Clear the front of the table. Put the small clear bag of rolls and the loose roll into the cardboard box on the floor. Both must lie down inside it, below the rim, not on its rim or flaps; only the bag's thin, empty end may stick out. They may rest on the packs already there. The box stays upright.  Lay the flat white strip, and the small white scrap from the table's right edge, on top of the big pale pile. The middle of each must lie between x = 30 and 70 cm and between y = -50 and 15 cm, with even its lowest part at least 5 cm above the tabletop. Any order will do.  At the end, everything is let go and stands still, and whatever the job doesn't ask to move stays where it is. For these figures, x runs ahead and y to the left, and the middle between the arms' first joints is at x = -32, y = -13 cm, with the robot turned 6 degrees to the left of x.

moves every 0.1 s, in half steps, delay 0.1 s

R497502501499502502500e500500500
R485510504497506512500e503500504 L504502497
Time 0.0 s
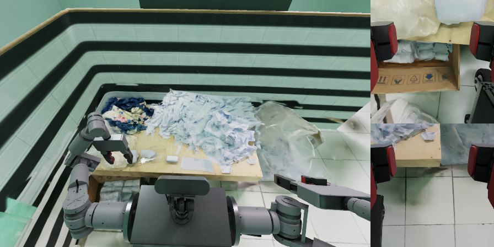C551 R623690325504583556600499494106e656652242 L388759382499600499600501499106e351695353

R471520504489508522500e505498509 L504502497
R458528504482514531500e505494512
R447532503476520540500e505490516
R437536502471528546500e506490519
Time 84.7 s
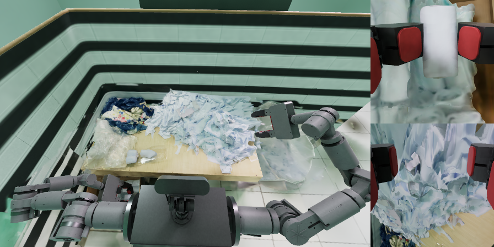C551 R612701418486582556520557421106e660649309 L391846346546589501496503400020e318692311

L498490499500500500516
L500486500500500500535
L500486500500500500521
L500482500500500500525
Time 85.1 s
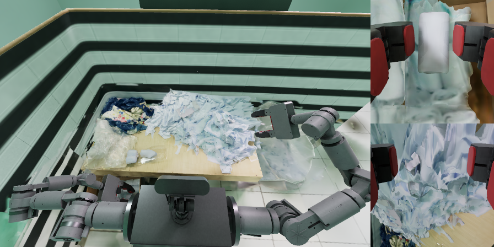C551 R612701418486582556520557421106e660649309 L392844345546589501496503400057e318689311

L500478500500500500531
L500474500500500500524
L498472499499500502516
L498484499499500502507
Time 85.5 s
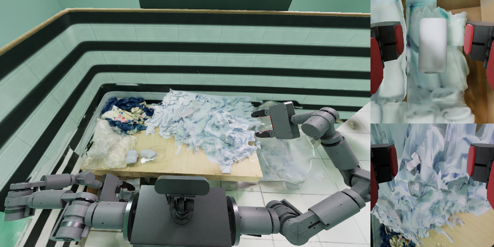C551 R612701418486582556520557421106e660649309 L392840345546589501496503400098e318685311

L497484501500500500510
L500476500500500500509
L500484500
L500494500
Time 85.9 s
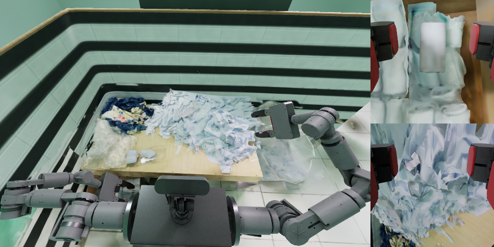C551 R612701418486582556520557421106e660649309 L392835345546589500497502400106e318681312

hold
hold
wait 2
L500492500e500494500
L503470495495502497500e500482500
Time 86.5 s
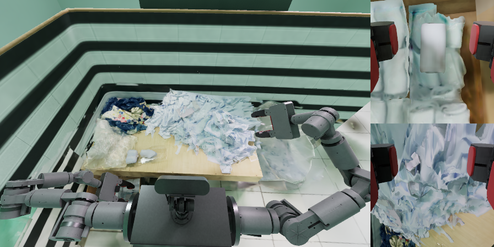C551 R612701418486582556520557421106e660649309 L392835345546589500497502400106e318679312

L512436488489506495500e501470498
L526402484487508491500e500456496
L537378474484512488500e501450489
L545362467486514484500e501452485
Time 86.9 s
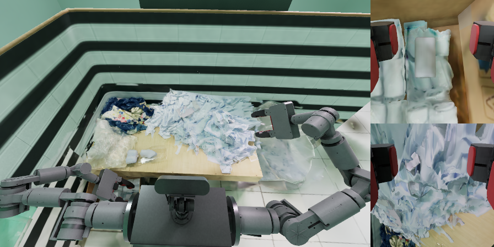C551 R612701418486582556520557421106e660649309 L395820341549587491492494401106e318673311

L548362461489516481500e500454482
L542382465493514483500e500466482
L529424477495508488500e499480488
L511470492e500494496
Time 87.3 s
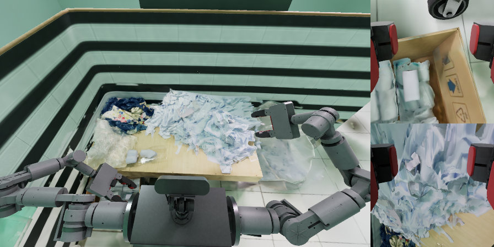C551 R612701418486582556520557421106e660649309 L403796335557580480481489402106e318665308

L503494499
hold
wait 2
L504494506503502499500e499506502
L518480522506510496500e497522505
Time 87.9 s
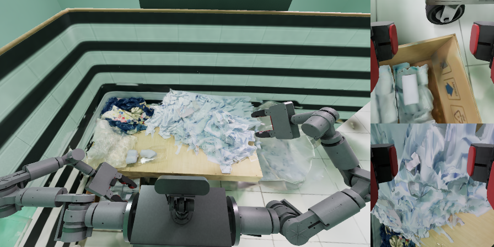C551 R612701418486582556520557421106e660649309 L405792334558578478480488403106e318665308

L533462545512518493500e497546512
L544446564518526491500e498566521
L546436574522530491500e504578533
L542424587526530493500e514580545
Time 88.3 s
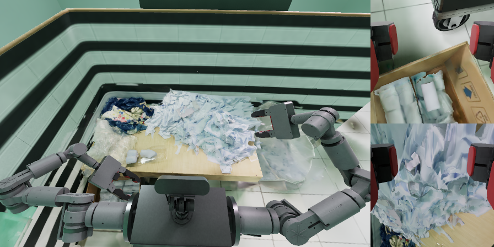C551 R612701418486582556520557421106e660649309 L411784343559578477465499406106e318674311

L536414600529526496500e524580556
L529410599530524499500e535574564
L524410592529520501500e544562569
L519416579526514502500e548548566
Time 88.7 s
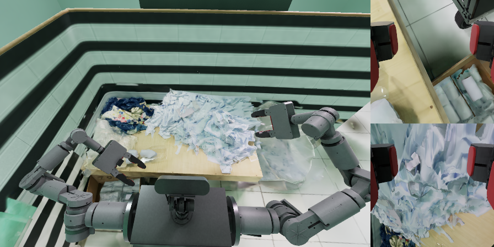C551 R612701418486582556520557421106e660649309 L418766363557580482449518416106e323689323

L516426563522510500500e545536558
L510444547515506501500e538522545
L506466525509504500500e525512530
L502486510e510504512
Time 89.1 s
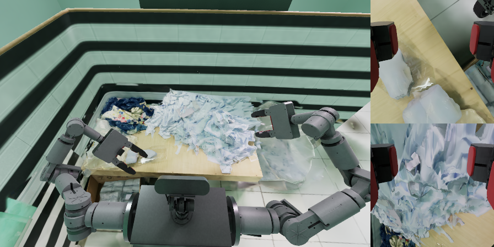C551 R612701418486582556520557421106e660649309 L421753375556583490444529422106e331696333

hold
hold
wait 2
L500500509499498502500e505500507
L498502532497490505500e520506523
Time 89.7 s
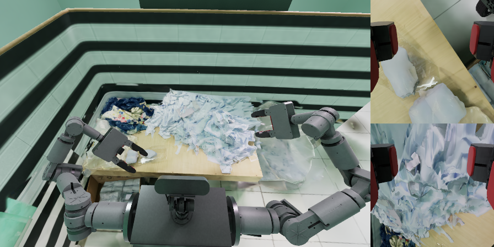C551 R612701418486582556520557421106e660649309 L421752376555583491444529423106e333697336

L495506560497482510500e540512542
L496506581496476513500e560512559
L499504589492472516500e579506570
L503502584489468519500e594496575
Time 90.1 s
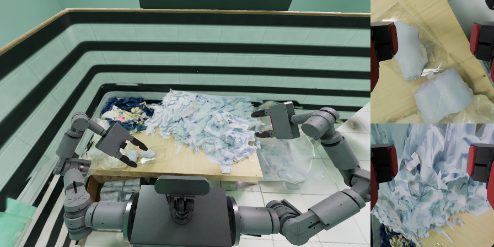C551 R612701418486582556520557421106e660649309 L420753389550587495453522414106e343698345

L507496572487468522500e606486574
L510490556488468525500e611476565
L512486539489470523500e605470554
L511482523489476522500e594468540
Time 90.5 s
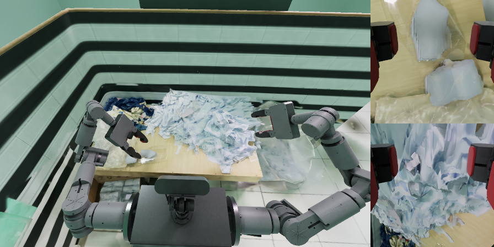C551 R612701418486582556520557421106e660649309 L421752403536593497473508404106e363695358

L507484512491482518500e574470527
L505488504497488512500e546480516
L502496501499496506500e518494504
hold
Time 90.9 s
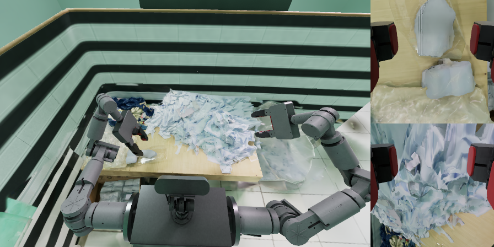C551 R612701418486582556520557421106e660649309 L423750405526596496484501401106e376691364

hold
hold
hold
L500510500
L502520501
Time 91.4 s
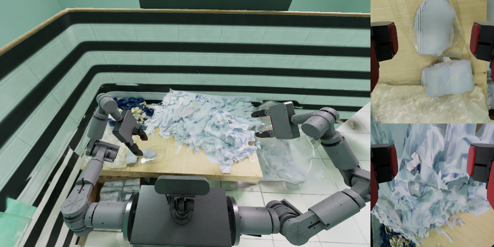C551 R612701418486582556520558421106e660649309 L422750405526597497484501401106e377690364

L502526501
L500526500e481512493
L499526502e478510494
L500526500
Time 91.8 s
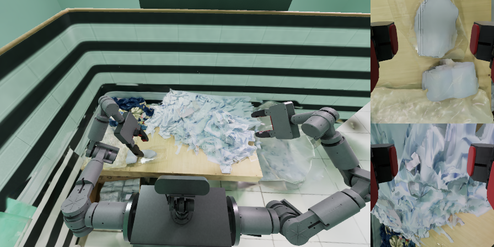C551 R612701418486582556520558421106e660649309 L423754406526597497484501401106e375693363

L502526501
L500526500
L500526500
L500526500
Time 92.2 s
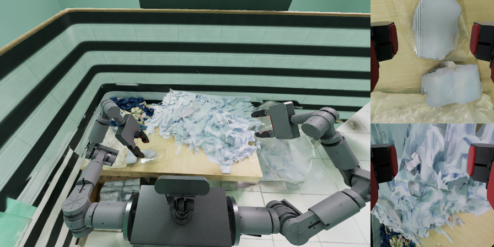C551 R612701418486582556520558421106e660649309 L423760405526597496484501401106e374697362

L500526500
L500526500e486512493
L500524500e486510493
L500524500
